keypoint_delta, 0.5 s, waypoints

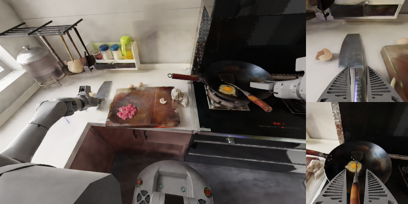R 439 406 409, -3 61 79, 100 0 4, 53. L -429 635 589, 3 69 73, 100 0 -4, 48. Base. Head 9 50. Camera 663, -7 77 64, 100 9 0

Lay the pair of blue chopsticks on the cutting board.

R500500500496500500505500500 L483458485480495514471491499 B500500500 E500499
